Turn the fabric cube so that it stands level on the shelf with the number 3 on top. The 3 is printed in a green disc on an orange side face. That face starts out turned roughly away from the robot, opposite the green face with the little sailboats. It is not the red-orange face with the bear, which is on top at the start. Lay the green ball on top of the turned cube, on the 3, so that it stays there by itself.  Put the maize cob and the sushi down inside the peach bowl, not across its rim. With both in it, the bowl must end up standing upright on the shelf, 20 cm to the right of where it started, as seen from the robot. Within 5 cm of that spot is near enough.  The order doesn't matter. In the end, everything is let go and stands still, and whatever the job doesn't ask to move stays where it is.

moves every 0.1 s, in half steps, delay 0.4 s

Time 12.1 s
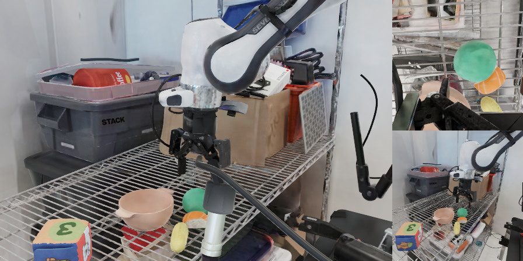C516 R501592454497600498580501440088e591463408

R493494509
R493494505
R494496501
R498498498
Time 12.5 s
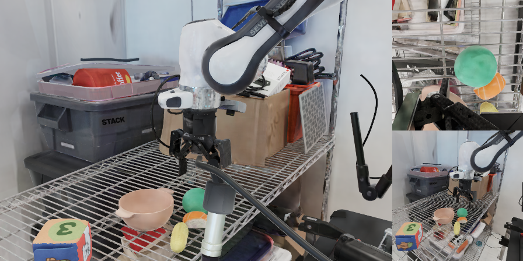C516 R501593456499600499581500442088e590463408

hold
hold
hold
hold
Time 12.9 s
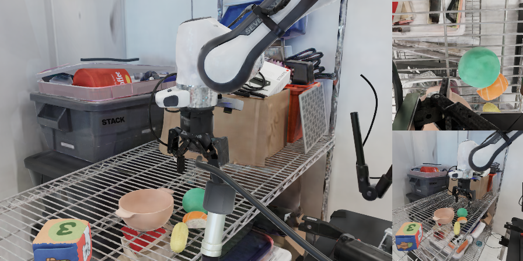C516 R500592457500600500581500442088e588463407

hold
hold
R498520498
R498540500
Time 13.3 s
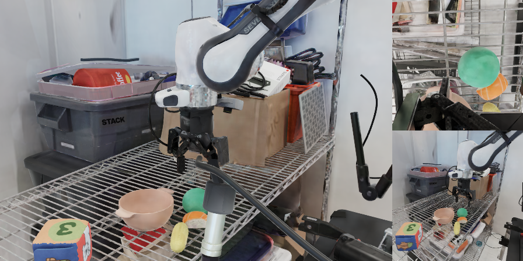C516 R501592457501600500581499441088e588463407

R496566500
R492586501
R483588504
R479584510
R479568512504498504500
R478554514506500505500
R480536514506500505460
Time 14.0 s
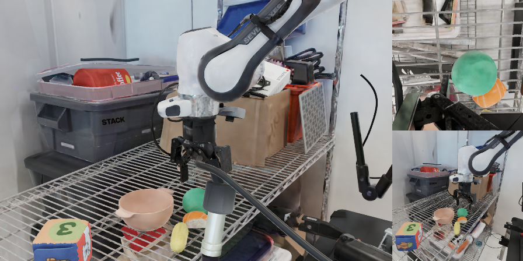C516 R503598456502600498581497441088e587466408

R480524514506500505460
R483516512506500505460
R485514512506500505460
R485514510506500505460
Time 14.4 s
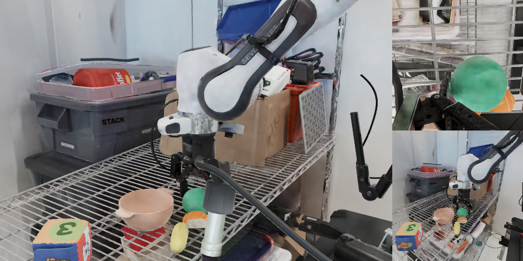C516 R502607455502600497581496442087e584471410

R485516508506500505460
R487492505504502504460
R490466501502502502460
R481428490
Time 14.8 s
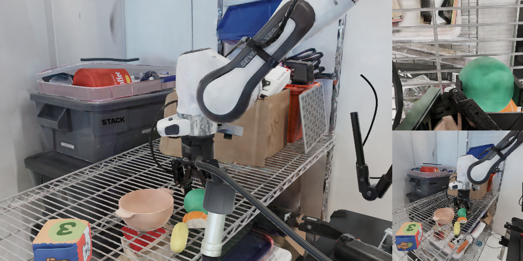C516 R501607456502600498581497442058e584473410

R474394479
R459372453
R445364428
R430380400496504496490
